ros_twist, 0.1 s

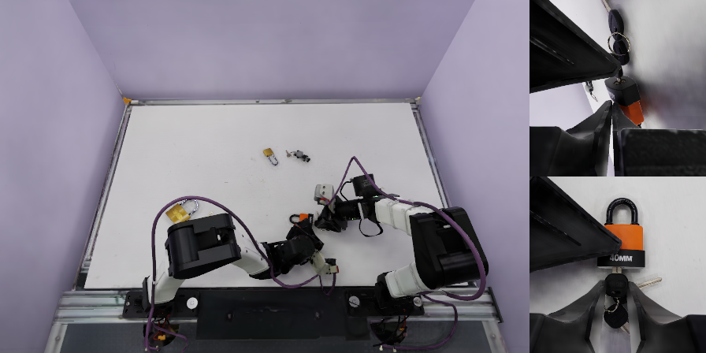R 233 -149 31, 12 79 -60, 98 -19 -5, 23. L 227 -109 33, 65 -60 -47, -34 32 -89, 0. Camera -156 7 953, 51 1 -86, 0 -100 -2

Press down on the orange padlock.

right_twist: {linear: {x: 0.001, y: -0.001, z: 0.007}, angular: {x: 0.09, y: 0.48, z: -0.03}}
right_gripper: {position: 0.000}
left_twist: {linear: {x: 0.004, y: 0.007, z: 0.001}, angular: {x: 0.00, y: 0.00, z: 0.00}}
left_gripper: {position: 0.000}
